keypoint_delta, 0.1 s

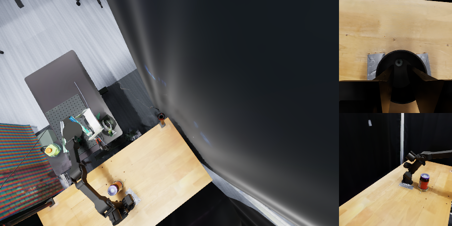R -303 1205 -458, 33 87 -37, -74 0 -67, 23. Camera 1264, 0 98 18, 100 0 0

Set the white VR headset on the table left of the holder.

R488464514504499502497500496
